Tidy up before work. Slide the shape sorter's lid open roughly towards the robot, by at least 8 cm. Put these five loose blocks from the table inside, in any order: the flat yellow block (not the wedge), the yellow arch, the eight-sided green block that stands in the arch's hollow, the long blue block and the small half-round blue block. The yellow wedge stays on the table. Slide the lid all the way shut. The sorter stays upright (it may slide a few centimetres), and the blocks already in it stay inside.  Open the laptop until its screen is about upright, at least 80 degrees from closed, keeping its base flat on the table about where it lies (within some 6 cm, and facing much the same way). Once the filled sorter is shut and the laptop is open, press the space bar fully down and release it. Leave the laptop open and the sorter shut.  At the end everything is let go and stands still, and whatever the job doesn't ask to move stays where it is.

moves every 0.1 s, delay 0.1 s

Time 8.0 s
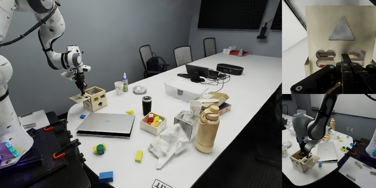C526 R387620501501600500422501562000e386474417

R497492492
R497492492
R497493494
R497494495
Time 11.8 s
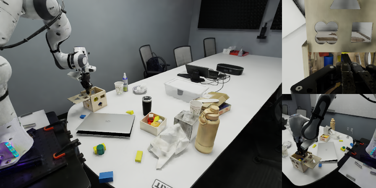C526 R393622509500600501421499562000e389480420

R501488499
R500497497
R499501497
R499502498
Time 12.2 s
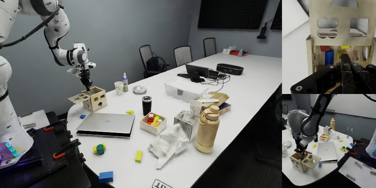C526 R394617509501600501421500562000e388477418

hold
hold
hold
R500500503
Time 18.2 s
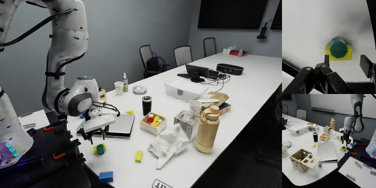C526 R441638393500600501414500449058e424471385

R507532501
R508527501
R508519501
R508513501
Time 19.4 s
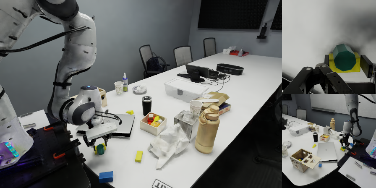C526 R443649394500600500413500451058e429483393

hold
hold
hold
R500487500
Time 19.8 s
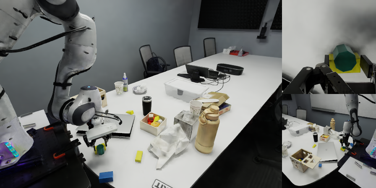C526 R443649394500600500413500450058e429483393

R499476500
R499460500500498500500
R497446498500496501500
R495451496499485501500
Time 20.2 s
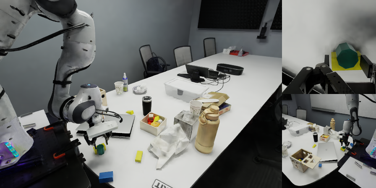C526 R444645395501600500414501449058e427479391

R495461493499476501500
R494489492499478501500
R493514493499484501500
R492528493498491502500
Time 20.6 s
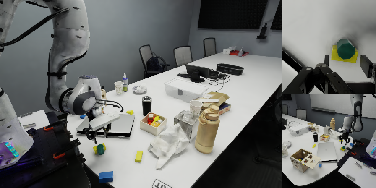C526 R445637395501600501424502434058e424471385

R494535496499495502500
R498533498499497501500
R502529498
R503519498
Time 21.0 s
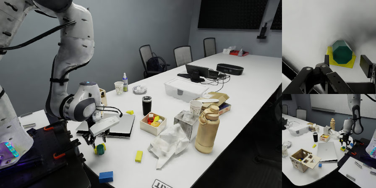C526 R442645394499600500428500430058e427478390

R503511499
R503505499
R503501499
R502500499
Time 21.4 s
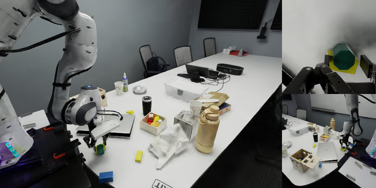C526 R442649393499600500429499430058e429483394

hold
hold
hold
hold
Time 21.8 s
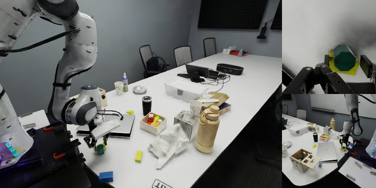C526 R443648393500600500429500430058e429483394

hold
hold
R500500500500500500460
R500500500500500500460
R500500500500500500460
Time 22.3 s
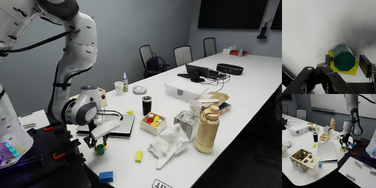C526 R443649393500600500429500430050e429483394

R500500500500500500460
R500500500500500500463
R500500500500500500464
R500500500500500500464
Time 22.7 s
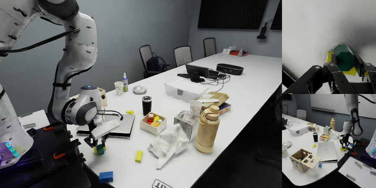C526 R443649393500600500429500430036e428483394

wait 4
R500491500
R500481500
R499464502
R497448502
R490440515499502501490
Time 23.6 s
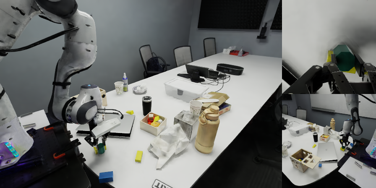C526 R444646394500600500429500429036e427480392

R484437528499503501490
R478441539499504501490
R475446543498504501490
R474452543497505501490
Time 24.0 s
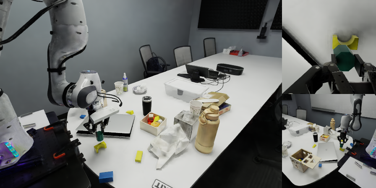C526 R440632406499600501427500432036e420466381

R473456543496506501490
R472459546496507502490
R472461550495509503490
R472465555495512504490
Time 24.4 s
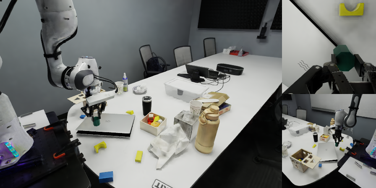C526 R432621424497600500423498437036e411458377

R474467561495514504490
R474472566495517505490
R473476569494519506490
R470481573494520508490
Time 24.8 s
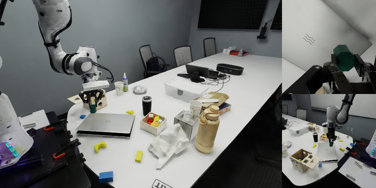C526 R423612444493600499414493449036e404456380

R468486576494521509490
R468490578495520510490
R468493580495519510490
R468495581495517509490
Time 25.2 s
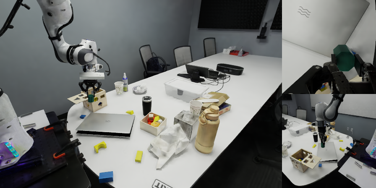C526 R414607467486599498406486468036e404459388

R468497582495515508490
R468499582496511507490
R469500581496508506490
R473501575497506505490
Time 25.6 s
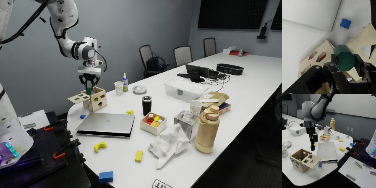C526 R403605491480598499403480483036e406467400

R476501570497505504490
R484501554497503504490
R490500541497502503490
R497499524497501502490
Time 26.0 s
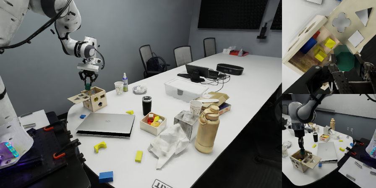C526 R395606511477597499403477487036e405477411

R501497512
R503496504
R503494501
R502493499
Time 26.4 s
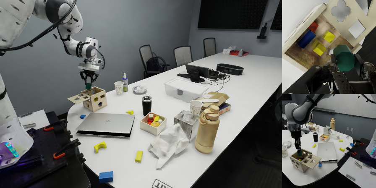C526 R394608515476597499404476489036e405481414

R501493499
R501494499
R500496499
R500497499
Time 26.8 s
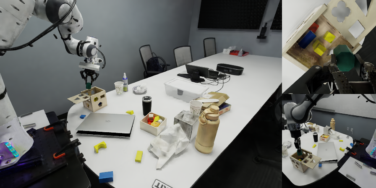C526 R395606515476597497404476489036e405481414

hold
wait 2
R499510499
R499522499
R498535500
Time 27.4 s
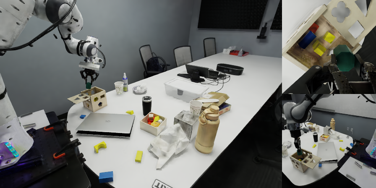C526 R395607515476597496404476489036e405482415

R498546502
R498552505
R499554507
R500550508503499500490
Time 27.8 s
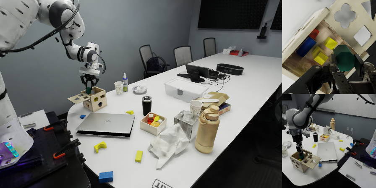C526 R394618513475597495404475490036e405487418

R501545509503499499490
R502536509503498499490
R503529509503498499490
R504524509503498499490
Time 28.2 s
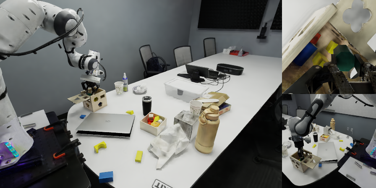C526 R393630513474596495404474492036e406494422

R504522509504498498490
R504517508504498498490
R503513507503497498490
R503508506503497498490
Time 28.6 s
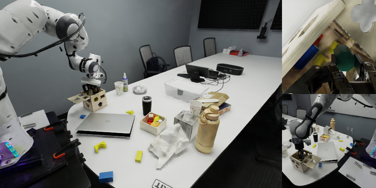C526 R393635514474596495404474492036e406498423

R503506506503497498490
R503505505503498498490
R503505505503498498490
R502505504
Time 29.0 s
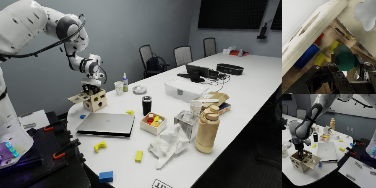C526 R394635515475597496404475491036e406499424

R501504502
R501503501
hold
hold
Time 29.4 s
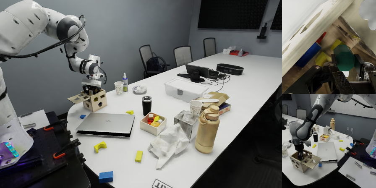C526 R394637515476597497404476489036e406499424

hold
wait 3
R500499499499500501514
R500499499499500501509
R500499499499500501509
